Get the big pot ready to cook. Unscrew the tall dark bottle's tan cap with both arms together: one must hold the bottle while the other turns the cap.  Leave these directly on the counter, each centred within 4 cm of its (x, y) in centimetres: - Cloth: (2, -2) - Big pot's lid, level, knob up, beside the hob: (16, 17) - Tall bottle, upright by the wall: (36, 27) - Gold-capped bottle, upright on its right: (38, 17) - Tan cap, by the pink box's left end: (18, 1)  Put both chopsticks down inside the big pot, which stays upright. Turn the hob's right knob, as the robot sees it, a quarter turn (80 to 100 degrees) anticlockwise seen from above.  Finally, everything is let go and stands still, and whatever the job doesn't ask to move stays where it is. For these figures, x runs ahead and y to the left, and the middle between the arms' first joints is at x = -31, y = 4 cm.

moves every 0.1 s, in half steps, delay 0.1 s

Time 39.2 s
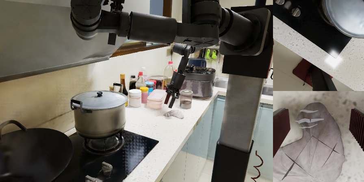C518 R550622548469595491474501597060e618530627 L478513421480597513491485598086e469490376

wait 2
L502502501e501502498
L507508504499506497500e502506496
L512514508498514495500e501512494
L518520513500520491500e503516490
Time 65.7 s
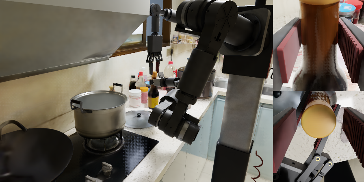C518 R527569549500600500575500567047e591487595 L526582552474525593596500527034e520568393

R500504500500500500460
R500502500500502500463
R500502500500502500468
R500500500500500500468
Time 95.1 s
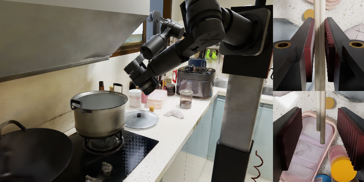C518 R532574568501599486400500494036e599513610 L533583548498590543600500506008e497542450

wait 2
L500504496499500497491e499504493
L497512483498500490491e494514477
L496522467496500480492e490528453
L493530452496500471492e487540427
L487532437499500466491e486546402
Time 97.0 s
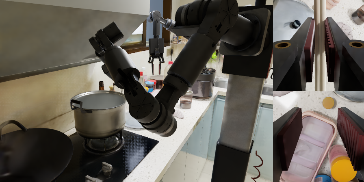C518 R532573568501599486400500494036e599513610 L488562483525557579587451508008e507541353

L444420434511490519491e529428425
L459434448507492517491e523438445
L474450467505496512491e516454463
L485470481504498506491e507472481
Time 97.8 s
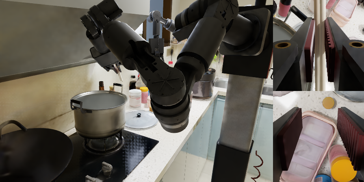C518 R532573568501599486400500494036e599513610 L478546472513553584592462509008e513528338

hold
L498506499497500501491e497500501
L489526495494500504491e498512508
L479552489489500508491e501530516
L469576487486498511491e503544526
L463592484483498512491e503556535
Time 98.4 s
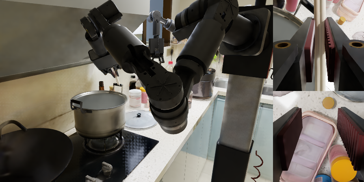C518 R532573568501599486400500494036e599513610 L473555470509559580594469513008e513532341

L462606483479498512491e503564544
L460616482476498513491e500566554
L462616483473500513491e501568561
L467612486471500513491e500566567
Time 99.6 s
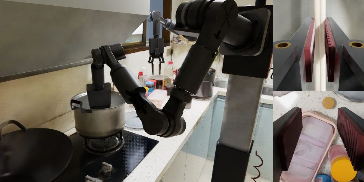C518 R532573568501599486400500494036e599513610 L457607463491590542598500520008e514562373

hold
hold
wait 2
L500508500
L500514500
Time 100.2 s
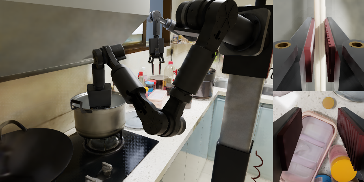C518 R532573568501599486400500494036e599513610 L457608463491591542598500520008e515562374

L500516500
L500516500
L502508501
L503502499500500500521
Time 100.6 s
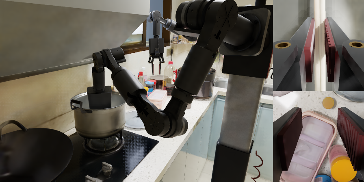C518 R532573568501599486400500494036e599513610 L457611463491591541598500520008e516563374

L501502498500500500521
L500502500500500500519
L500500500500500500505
hold
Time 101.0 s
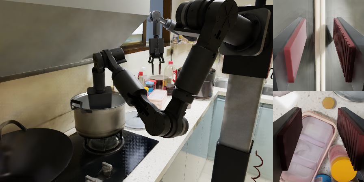C518 R532573568501599486400500494036e599513610 L457611462491591541598500520028e516563374

hold
hold
L500488500500500500506
L500476500500500500506
L499470502
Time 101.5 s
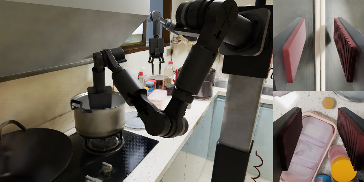C518 R532573568501599486400500494036e599513610 L457609463491591541598500520031e515562374

L497470501
L498482499
L500494500
hold
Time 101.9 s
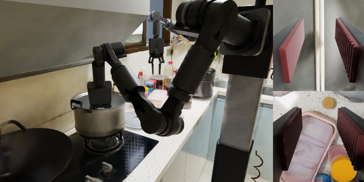C518 R532573568501599486400500494036e599513610 L457605463491591542598500520032e513562375

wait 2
L500484500504498497500e496500503
L500438500514498494500e492502512
L502388496525498490500e488506521
L510358489534498490500e484506528
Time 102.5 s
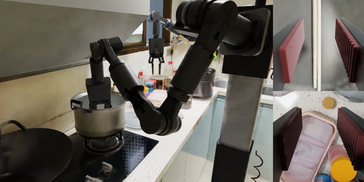C518 R532573568501599486400500494036e599513610 L458593462495587550598493521032e512562377

L518354482537502494500e486508529
L521380479530506497500e487506527
L513424484520504501500e490504520
L504470493508500502500e496502509
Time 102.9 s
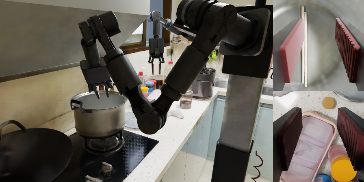C518 R532573568501599486400500494036e599513610 L462569458499574567598487517032e510563381

L500494500
hold
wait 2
L492502431488490492500e491480460
L485490307469470478500e478436391
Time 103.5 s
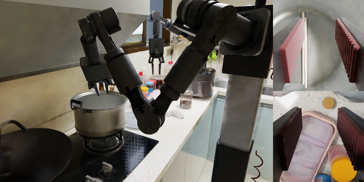C518 R532573568501599486400500494036e599513610 L462568454499576565597485519032e508561377

L488476286465466480500e478422379
L492480386480484495500e489454437
L496494471
hold
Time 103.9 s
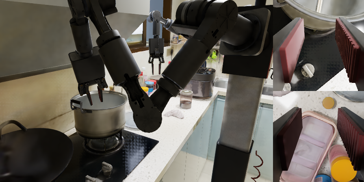C518 R532573568501599486400500494036e599513610 L460566426497585552591481537032e506553364

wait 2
L499512497497496496500e503502499
L499548493487486489500e513506497
L501592485476472481500e523510494
L506628474465462476500e533514492
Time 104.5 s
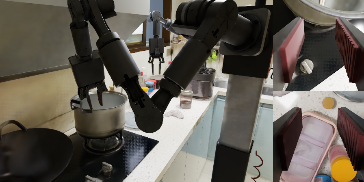C518 R532573568501599486400500494036e599513610 L460575424498590544585478549032e509554363

L516648463457458479500e539516493
L526652457454458484500e546518494
L534642454458464490500e546516494
L535620457462472496500e543514495
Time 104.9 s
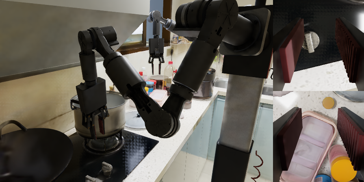C518 R532573568501599486400500494036e599513610 L464605416501599514561489578032e516556362

L534590468471480499500e535510497
L525554481484490501500e523506498
L513522493494498499500e509504500
L503504499
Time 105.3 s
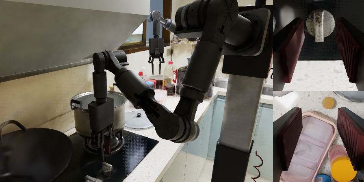C518 R532573568501599486400500494036e599513610 L468618411500600500553500585032e522558362

hold
hold
hold
L501512498
L504524497500498500500
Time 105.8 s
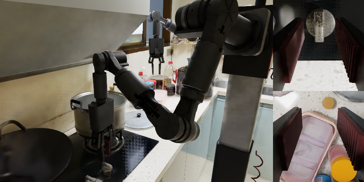C518 R532573568501599486400500494036e599513610 L468619411500600500553500584032e522559362

L505528498
L505528498
L505528498500498500500
L505528498
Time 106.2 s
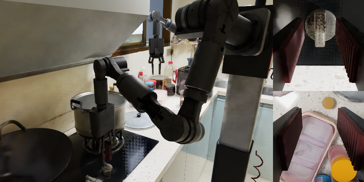C518 R532573568501599486400500494036e599513610 L469624411500600500552500585032e525559361

L504518497
L501506498500498500468
L500500500500498500468
L500500500500500500479
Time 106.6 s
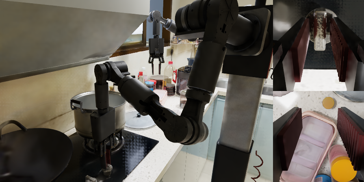C518 R532573568501599486400500494036e599513610 L469627411500600500551500586011e527560361

L500500500500500500489
L500500500500500500489
L500500500500500500489
L500500500500464500490
L500500500500428500490
L501500503500422500490
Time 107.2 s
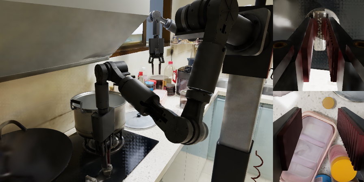C518 R532573568501599486400500494036e599513610 L469627411500600500526500597011e529562365

L501500503500422500490
L501502503500420500490
L500500504500420500490
L500500504502422501490
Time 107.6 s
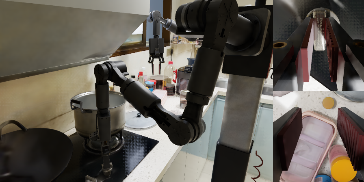C518 R532573568501599486400500494036e599513610 L470627410500600499465501594011e532569375

L501502503503422499490
L500500504503420499490
L500500504500420500490
L498500504500456500521
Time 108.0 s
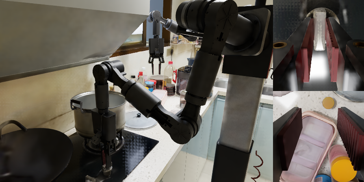C518 R532573568501599486400500494036e599513610 L470627410501600499417501556012e535573385

L500502504500492500521
L498500504500500500518
L500500500500500500505
hold
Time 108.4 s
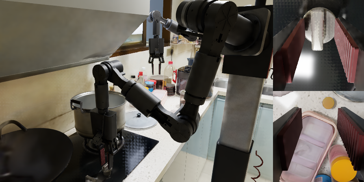C518 R532573568501599486400500494036e599513610 L470627411500600500415501552030e535574388

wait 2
L500488500500500500511
L500476500500500500511
L500472500500500500508
L497472501
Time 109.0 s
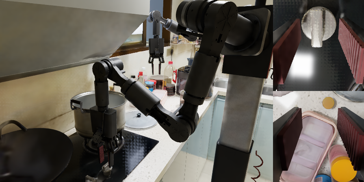C518 R532573568501599486400500494036e599513610 L470623411500600500415500552039e533574388

L497470501e483494494
L499470502e483494494
L498470499
L498474499
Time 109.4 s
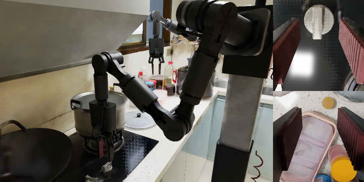C518 R532573568501599486400500494036e599513610 L469617411500600500415500552039e530573388

L497486501
L499496502
hold
hold
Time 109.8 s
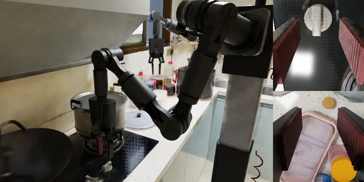C518 R532573568501599486400500494036e599513610 L469615411500600500415500552039e528573388

hold
hold
hold
hold
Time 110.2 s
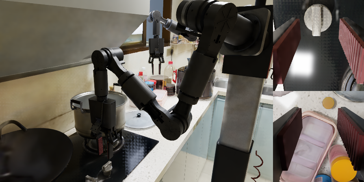C518 R532573568501599486400500494036e599513610 L469615411500600500415500552039e528573388

hold
hold
hold
hold
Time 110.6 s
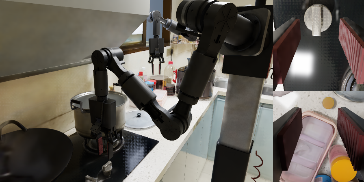C518 R532573568501599486400500494036e599513610 L469615411500600500415500552039e528573388

hold
hold
hold
hold
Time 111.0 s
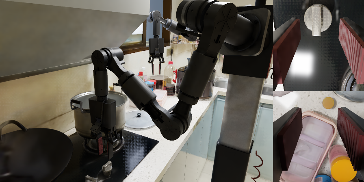C518 R532573568501599486400500494036e599513610 L469615411500600500415500552039e528573388

done
